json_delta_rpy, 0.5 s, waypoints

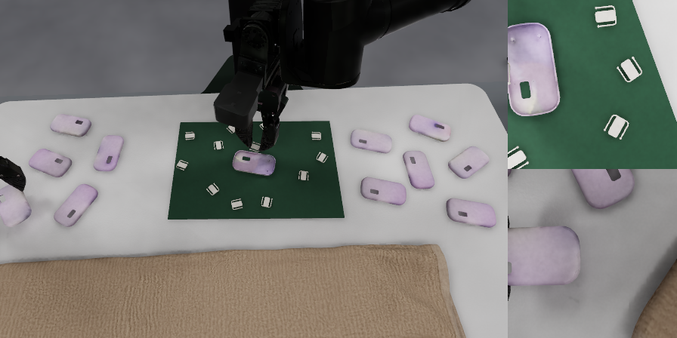R 477 -482 37, 0 1 -100, 57 -82 -1, 47. L 388 -9 48, 13 -6 -99, -40 -91 1, 19. Camera 715 -23 559, -47 1 -88, 4 100 -1

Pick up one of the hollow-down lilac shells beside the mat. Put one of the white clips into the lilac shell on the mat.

{"right": {"position": {"x": 0.7, "y": 0.0, "z": 0.0}, "rotation": {"roll": 0.0, "pitch": 0.1, "yaw": 0.0}, "grip": 0.41}, "left": {"position": {"x": -0.5, "y": -14.0, "z": -4.0}, "rotation": {"roll": 0.3, "pitch": -0.2, "yaw": 8.6}, "grip": 0.15}}
